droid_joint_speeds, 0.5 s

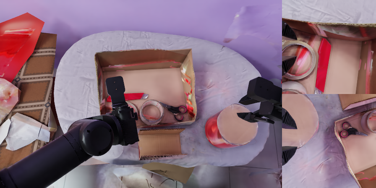R joints -6 -43 33 -131 44 67 81, 352 -208 162, 18 21 -96, 94 -31 11, 34. L joints -24 49 -62 -109 104 18 68, 364 188 50, 33 6 -94, 19 -98 0, 32. Camera 156 193 850, 34 -10 -94, -4 -99 10

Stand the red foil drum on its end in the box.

[0.97, -0.22, -0.94, -0.09, -0.56, -0.85, -0.54, 0.63, -0.19, 0.02, -0.07, -0.11, 0.02, 0.40, -0.08, 0.62]
